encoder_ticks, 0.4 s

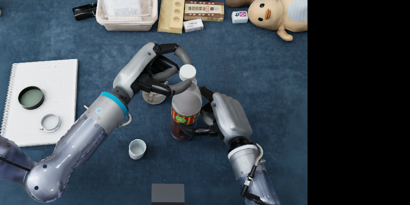R joints 21 -113 -1 -96 -70 87 -17, 317 -53 102, 29 87 -40, 95 -31 1, 59, tips 15 78 128, 16 126 150, -9 77 98, -18 85 79, -40 99 86. L joints -44 -100 -8 -117 61 79 -9, 322 -35 253, -5 -100 -4, 100 -5 1, 27, tips -18 90 107, -3 118 138, 9 86 83, 29 82 79, 45 94 67. Camera -1 9 716, 49 3 -87, 5 -100 -1
2290,758,2041,957,1250,3035,1858,59,15,78,128,16,126,150,-9,77,98,-18,85,79,-40,99,86,1544,915,1963,717,2745,2945,1947,27,-18,90,107,-3,118,138,9,86,83,29,82,79,45,94,67

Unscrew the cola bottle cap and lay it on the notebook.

2280,779,2027,951,1238,3040,1872,90,17,68,137,21,136,152,-9,77,98,-18,85,79,-40,99,86,1477,1136,1969,632,2617,2915,2132,0,-18,90,107,-3,118,138,9,86,83,29,82,79,45,94,67
